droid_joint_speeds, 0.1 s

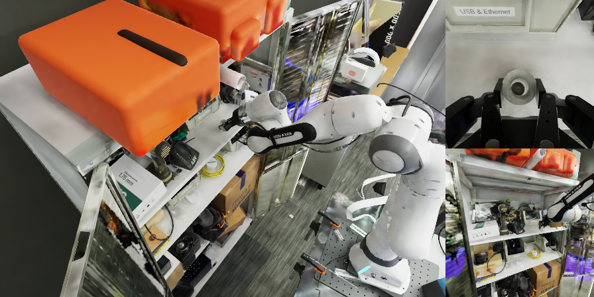R joints 11 12 -18 -119 9 173 -6, 727 -87 341, 65 -8 -76, -12 -99 0, 41. Camera 266 660 1215, 35 -55 -76, -85 -53 0

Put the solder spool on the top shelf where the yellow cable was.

[0.02, 0.00, -0.01, 0.00, 0.03, -0.01, -0.02, 0.98]
